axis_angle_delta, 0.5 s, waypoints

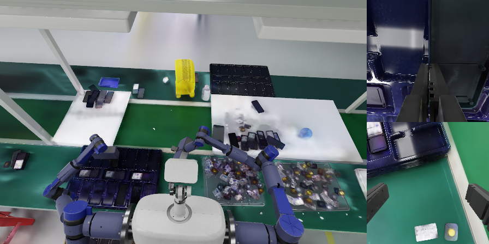R 436 63 181, 14 49 -86, 96 -28 0, 73. L 413 489 87, 0 0 -100, 7 -100 0, 1. Camera -83 -14 1308, 56 3 -83, 6 -100 1

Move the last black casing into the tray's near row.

right position: -0.1 0.1 -0.2; rotation: 0.63 0.72 -0.29 0.3; gripper: 7.4
left position: -7.6 -16.6 -0.2; rotation: -0.44 0.17 -0.88 1.0; gripper: 0.0
